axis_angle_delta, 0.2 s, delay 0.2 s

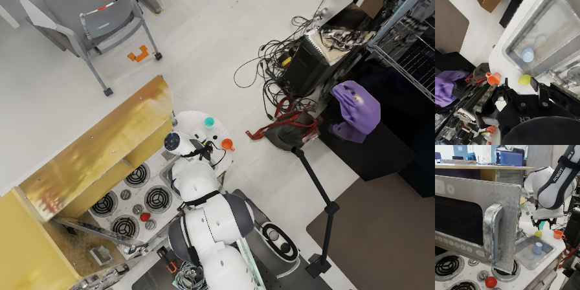R 591 -269 161, -7 -29 -95, 70 67 -26, 63. Camera 284 -105 1478, 21 -17 -96, -64 -77 0

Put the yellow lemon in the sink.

position: 3.3 -1.7 -1.9; rotation: 0.22 -0.20 -0.95 45.8; gripper: 6.3
